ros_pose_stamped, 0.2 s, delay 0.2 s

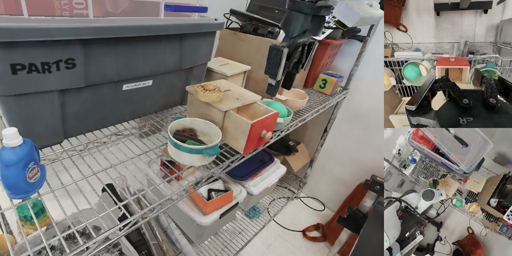R 584 -84 180, 5 -1 -100, -3 100 -1, 60. Camera 357 382 353, 61 -60 -51, -65 -75 10
pose: {position: {x: 0.5841, y: -0.0844, z: 0.1803}, orientation: {x: -0.017, y: 0.999, z: -0.007, w: 0.027}}
gripper: {position: 0.0596}

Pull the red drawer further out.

pose: {position: {x: 0.6202, y: -0.0990, z: 0.1643}, orientation: {x: -0.012, y: 0.999, z: -0.001, w: 0.039}}
gripper: {position: 0.0602}
